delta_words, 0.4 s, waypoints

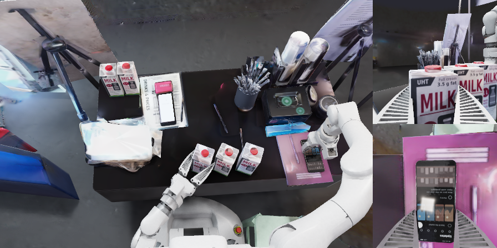R 566 1300 449, 8 100 1, -99 8 -9, 70. L 59 1168 366, 61 -1 79, 79 2 -61, 82. Camera 1324, -1 91 41, 100 1 0

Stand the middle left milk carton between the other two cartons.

R right 0 tipaway 0 open 17 L right 1 down 2 tipaway 0 open 17
